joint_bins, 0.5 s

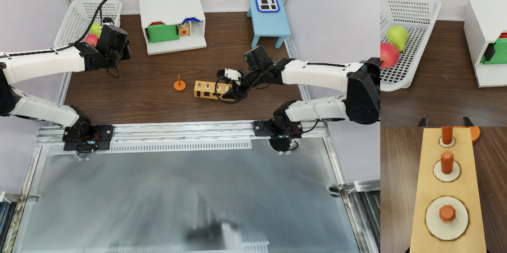R joints 38 63 25 -19 -28 -32, 154 -186 68, 10 66 -74, 98 -18 -4, 52. L joints -44 73 44 -15 -43 -32, 317 255 171, 85 12 -51, 13 -99 -2, 30. Camera -291 -23 746, 39 -1 -92, -3 -100 0

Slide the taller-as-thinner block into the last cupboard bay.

126 128 126 130 126 128 32 128 128 128 128 128 128 87
